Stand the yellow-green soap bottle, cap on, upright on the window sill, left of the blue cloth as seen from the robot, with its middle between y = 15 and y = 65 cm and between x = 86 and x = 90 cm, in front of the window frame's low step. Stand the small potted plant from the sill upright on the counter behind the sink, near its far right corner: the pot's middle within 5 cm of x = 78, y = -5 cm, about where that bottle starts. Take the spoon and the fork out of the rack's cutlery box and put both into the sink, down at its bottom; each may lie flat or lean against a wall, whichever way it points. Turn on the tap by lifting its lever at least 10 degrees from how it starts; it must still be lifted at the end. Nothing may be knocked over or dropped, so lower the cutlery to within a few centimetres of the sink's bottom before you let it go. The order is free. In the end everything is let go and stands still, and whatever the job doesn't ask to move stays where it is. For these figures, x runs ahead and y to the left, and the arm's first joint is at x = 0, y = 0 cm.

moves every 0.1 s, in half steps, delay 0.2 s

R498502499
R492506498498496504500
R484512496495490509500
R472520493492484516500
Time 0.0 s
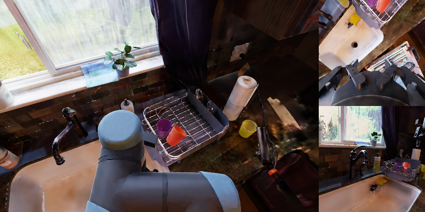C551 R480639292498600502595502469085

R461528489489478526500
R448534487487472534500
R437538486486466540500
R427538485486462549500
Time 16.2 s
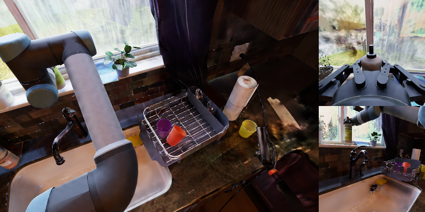C551 R379603399452515587588500548059

R493510501
R496510503
R499508502
R499504502
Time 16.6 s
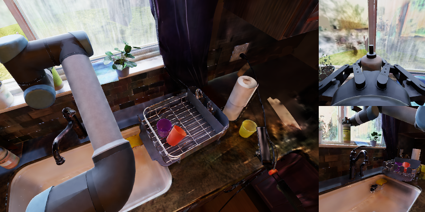C551 R377604399452516586587500549059

hold
hold
hold
hold
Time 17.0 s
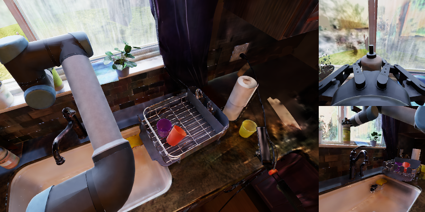C551 R377605399452516586587500549059

R503502499
R503508499
R503510499
R503510499
R501506498
R501504498
R503502499
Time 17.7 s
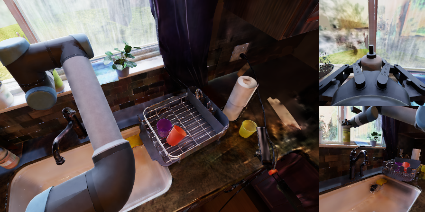C551 R377607399452516586587500549059

hold
R503500499500500500526
R501500498500500500526
R501500498500500500526
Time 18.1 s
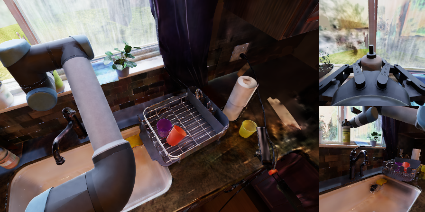C551 R377607399452516586587500549059

R501500498500500500526
R503500499500500500523
R503498499500500500507
hold
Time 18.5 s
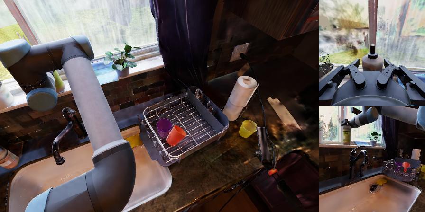C551 R377608399452516586587500549085

hold
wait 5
R518472464
R539444428
R558420395
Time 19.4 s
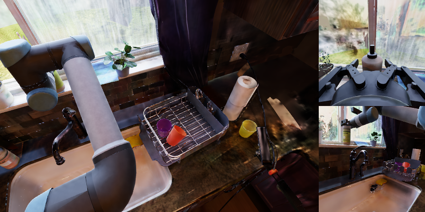C551 R378607399452516586587500549084

R569406371
R558424395
R560422389
R562418386
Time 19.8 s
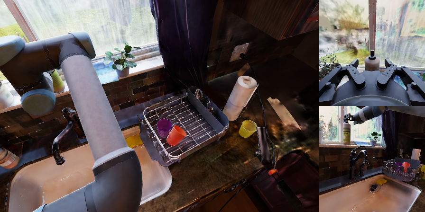C551 R384597386452516586587500549084

R550436409
R535456435
R522476462
R510492480
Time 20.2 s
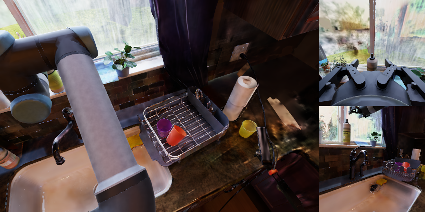C551 R391588374452516586587500549084

R505498491
R502502496
hold
hold
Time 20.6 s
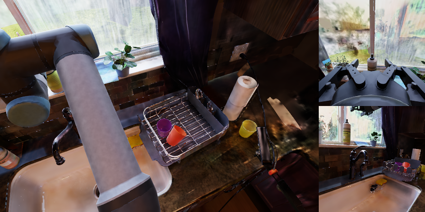C551 R392587372452516586587500549084

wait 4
R515514514500504500500
R557552551496510498500
R621606597495522497500
R697662638491532495500
R676642618493528496500
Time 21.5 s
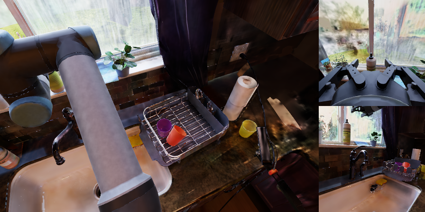C551 R396591375454517587589500547084

R726676625488534496500
R673632587492526498500
R713660588490532497500
R664620561492524498500
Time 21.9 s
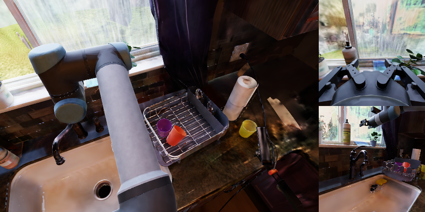C551 R420610391466521592594500534084

R696642556492528498500
R702644544490528497500
R679628532492526498500
R633594520494518499500
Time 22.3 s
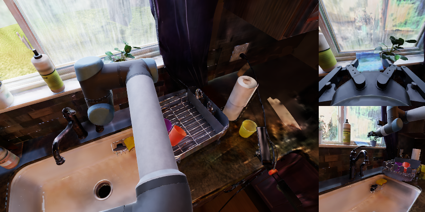C551 R442627399477525594597500524084

R583558508496512498500
R546530503498506499500
R521512502
R509504500
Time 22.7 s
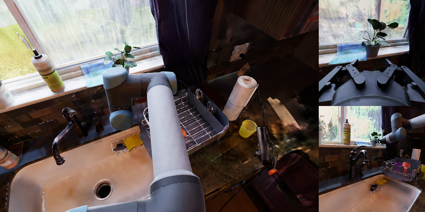C551 R457638402485528595599500516084

hold
hold
hold
hold
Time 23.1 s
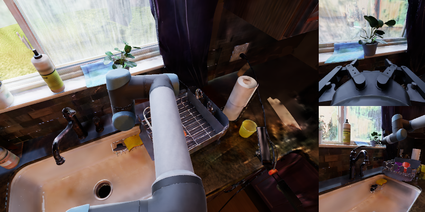C551 R459639402485528595599500516084

R495498511
R491500522
R486500533
R484504541
R479504546
R478506547
R478506547
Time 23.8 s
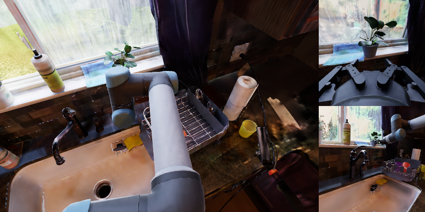C551 R457638405485528595599500516084

R479508546
R481508546
R485508548
R486506549
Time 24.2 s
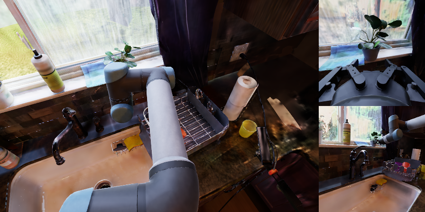C551 R455638411485527595599499516084

R486506549
R488506550
R488506550
R487506552
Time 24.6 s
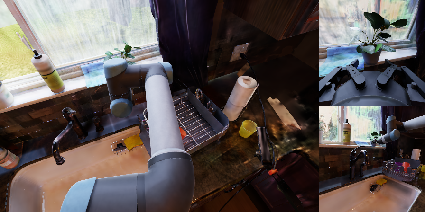C551 R454638417485527595599499516084

R486506549
R488508546
R487508543
R490508538
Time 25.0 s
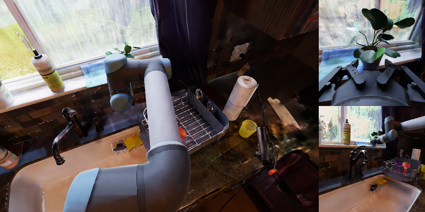C551 R453638422485527595599499516084

R490508533
R492508525499500502460
R494506517499500502460
R493506510499500502460
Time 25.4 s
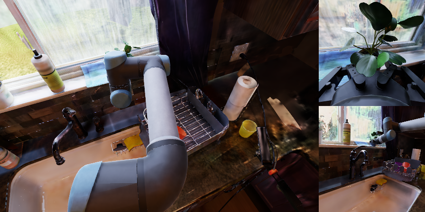C551 R453639427485527595599499516084

R496506504
R495508502500500500460
R495508502500500500460
R495508502500500500460
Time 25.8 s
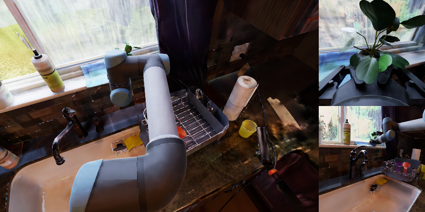C551 R453638428485527595599500515072

R497506501
R497506501
R498506499
R500506500
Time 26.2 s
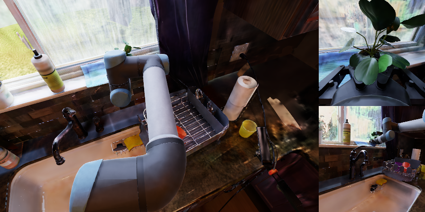C551 R452639428485527595599500515071

R500488496
R502470492
R509442455
R517418421
R525400385
R532392361
R528414387
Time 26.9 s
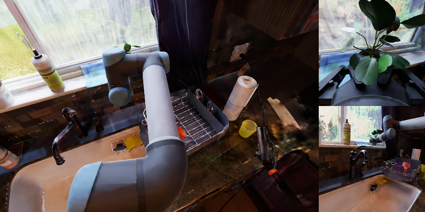C551 R453633422485528595599500516071

R529414380
R530414374
R534406361
R528424387
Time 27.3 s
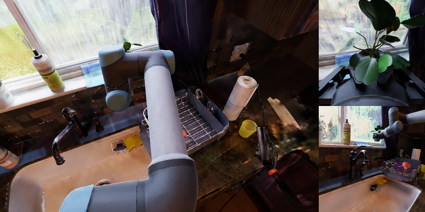C551 R456622408485528595599500516071

R530420378
R531416372
R534406358
R528424387
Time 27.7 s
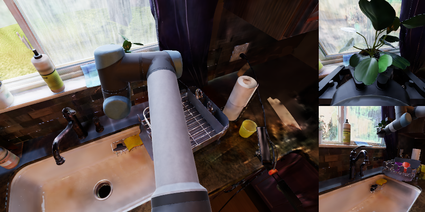C551 R459613393485528595599500516071

R521444419
R514466451
R509480473
R507488486
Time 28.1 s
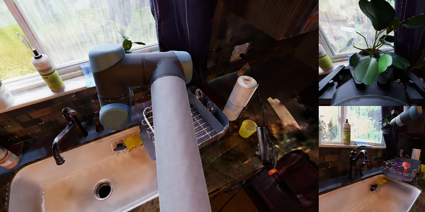C551 R461605381485528595599500516071

R507492490
R505494494
R504496497
hold
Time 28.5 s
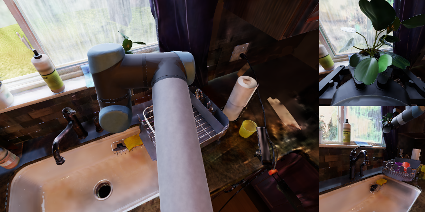C551 R462604379485527595599500516071

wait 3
R497514510
R491550531500502500490
R480606562498504499490
R467674588498508499490
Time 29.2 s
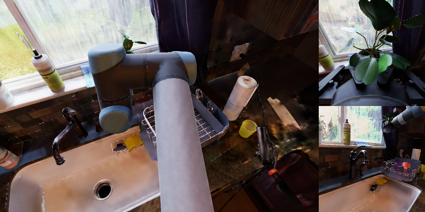C551 R462604379485527595599500515071

R452740608497512501490
R459706587497510501490
R450748582499512502490
R444784570500512500490
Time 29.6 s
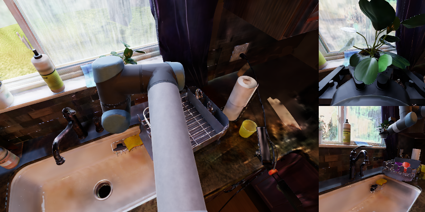C551 R459624390488528595599500512071

R454734551500510500490
R448768536500510500490
R461700520500508500490
R458730508500510500490
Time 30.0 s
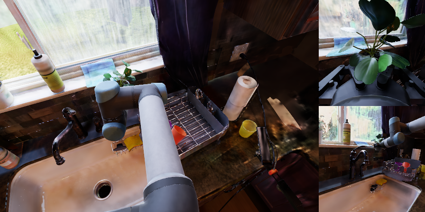C551 R453653398493528596600500508071

R457748492500510500490
R466702487500508500490
R468704475500508500490
R473682469499508502490
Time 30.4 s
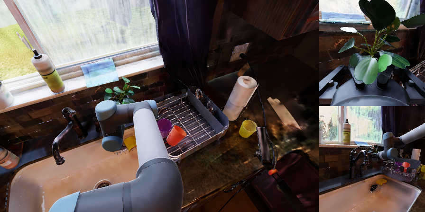C551 R448680399497527596600500504071

R478650469499508502490
R483608476
R488568483
R494540490
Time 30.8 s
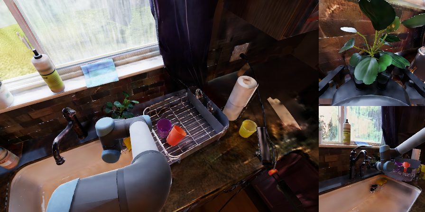C551 R446700396499527596600500501071

R496522494
R497514496
R497510496
R498504499
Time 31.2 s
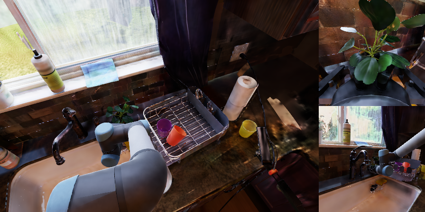C551 R445704395500527596600500500071

R498502499
hold
hold
hold
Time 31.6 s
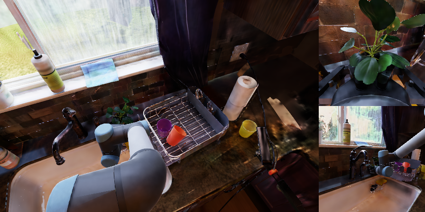C551 R445705395500528596600500499071

hold
R502502501
R502508501
R502510501
R500514500
R500514500
R500514500
R500512500
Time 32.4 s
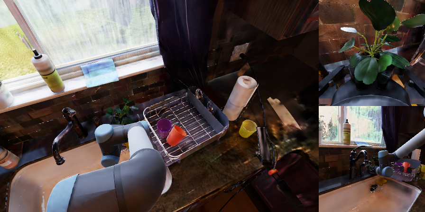C551 R445706395500527596600500499071

R500510500
R500506500500500500514
R500504500500498500513
R500502500500498500513
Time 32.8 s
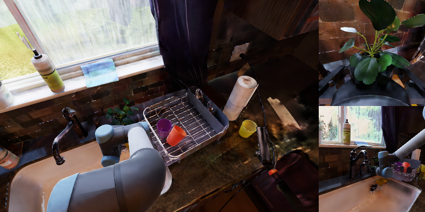C551 R445707395500527596600500499071

R500502500500500500513
R503502499498500499512
R502500501
hold
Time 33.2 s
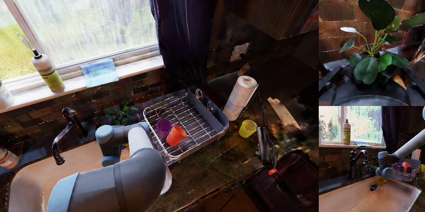C551 R444708395500527596600500500084

hold
R504498502
R502498501
R502498501
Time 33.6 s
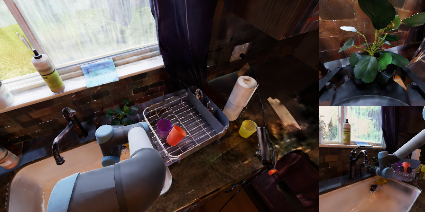C551 R445708395500528596600500500085

hold
R501496489
R500494478
R499494466
R499492457
R497492452
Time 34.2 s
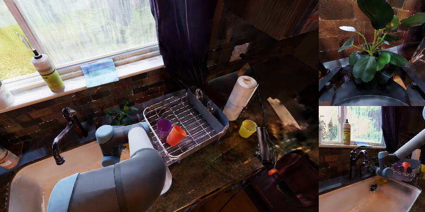C551 R445708394501528596600500500085

R497490449
R496492460
R494468432
R494444405
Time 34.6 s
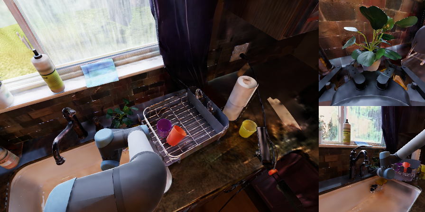C551 R445707388501528596600500499085

R495414381
R496390366
R497408391
R498390402
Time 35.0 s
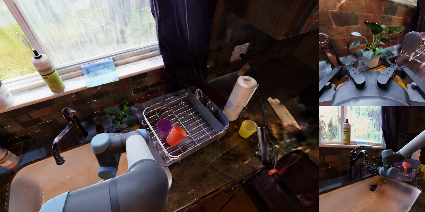C551 R445700378501528596600500499085

R497372413
R496348424
R497328431
R497362449
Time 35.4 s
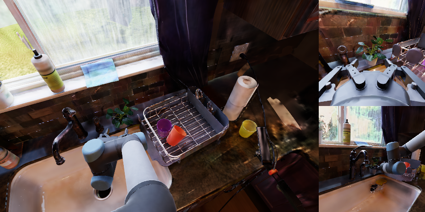C551 R445686367501528596600500499085

R497354458
R497346462
R497328467
R497360474
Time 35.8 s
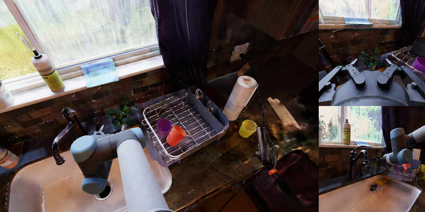C551 R445669361501529596600500499085

R497352476
R496392480
R496422487
R496452489
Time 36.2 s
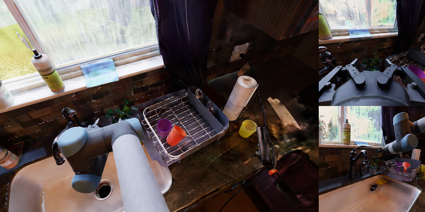C551 R445651358501529596600500499085

R496474494
R496486496
R496492496
R497494496
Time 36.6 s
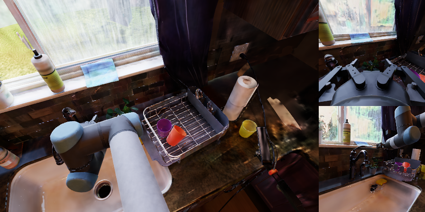C551 R445646357501528596600500499085

R496496498
hold
hold
hold
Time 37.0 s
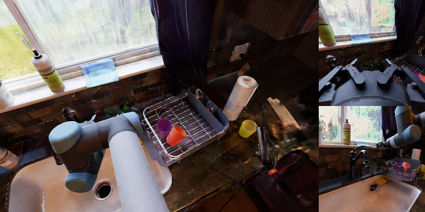C551 R445645357500528596600500500085

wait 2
R507504508499500497500
R525512526494498490500
R553526554487496482500
R593542587476492472500
R635556615466490465500
R679570633455486460500
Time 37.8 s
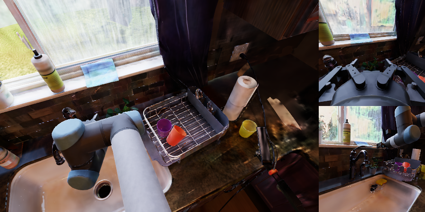C551 R448646361501531595600496501085

R725580640449480459500
R686564607460484469500
R717566598457480474500
R745566583456478480500
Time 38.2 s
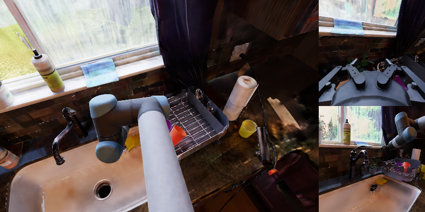C551 R469654377502547588597480509085

R700552561464482486500
R734550551463478493500
R760544535465476498500
R710534523475482501500
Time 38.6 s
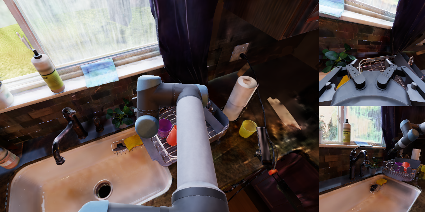C551 R495661386499561579594474521085

R735526509477480506500
R748516493483480512500
R698512490487484512500
R710502478493484514500
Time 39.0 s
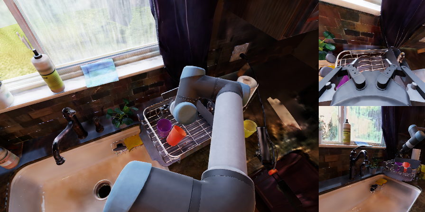C551 R523664389492569572592478532085

R708494470496486516500
R707488463501488516500
R687486462504492515500
R647488467504494513500
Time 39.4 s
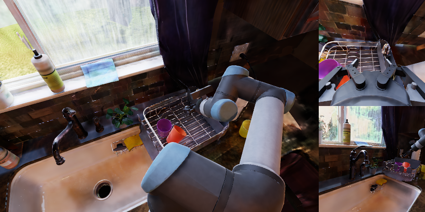C551 R548664387484571568591484538085

R598492475504496509500
R557496484504498506500
R531500491
R516502495
